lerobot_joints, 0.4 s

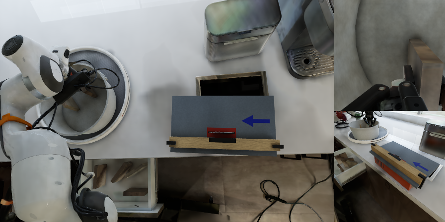R joints 19 44 10 -65 -9 106 -13, 669 318 100, -4 -4 -100, -67 74 0, 22. Camera 456 -173 881, 17 17 -97, 9 -98 -16
{"j1.pos": 19.2, "j2.pos": 43.8, "j3.pos": 10.4, "j4.pos": -65.2, "j5.pos": -9.1, "j6.pos": 105.7, "j7.pos": -13.0, "grip.pos": 25}

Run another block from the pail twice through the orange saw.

{"j1.pos": 19.0, "j2.pos": 43.0, "j3.pos": 10.7, "j4.pos": -66.0, "j5.pos": -9.1, "j6.pos": 105.7, "j7.pos": -12.5, "grip.pos": 0}
